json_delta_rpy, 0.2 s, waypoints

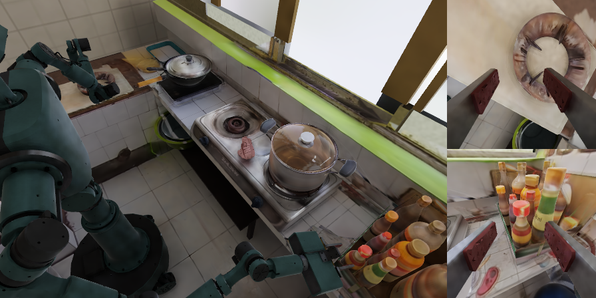R 666 -637 227, 92 -22 -32, -24 -97 -1, 51. L 92 844 140, -11 41 -91, 72 66 21, 48. Camera 252 -697 963, 30 59 -75, 89 -46 -1

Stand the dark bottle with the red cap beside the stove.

{"right": {"position": {"x": 7.1, "y": -2.7, "z": -2.2}, "rotation": {"roll": -0.2, "pitch": -0.3, "yaw": -0.1}, "grip": 0.58}, "left": {"position": {"x": -0.2, "y": 0.0, "z": -0.1}}}
